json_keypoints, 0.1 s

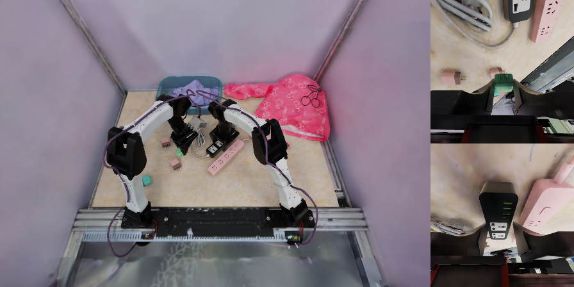R 353 -18 25, -1 0 -100, -66 -75 1, 62. L 289 152 102, -20 -23 -95, -75 -60 30, 41. Camera -107 -21 856, 49 3 -87, 0 -100 -3
{"right": {"points": [354.5, -18.1, 144.8, 379.9, 12.6, 24.4, 325.6, -48.6, 25.1]}, "left": {"points": [312.8, 178.9, 216.8, 266.0, 133.4, 111.5, 311.5, 169.9, 93.3]}}

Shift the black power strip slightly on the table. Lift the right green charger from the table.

{"right": {"points": [348.4, -17.7, 165.1, 374.7, 14.8, 45.0, 320.9, -50.2, 45.3]}, "left": {"points": [304.7, 185.1, 234.0, 265.3, 126.6, 134.2, 291.0, 160.2, 115.2]}}
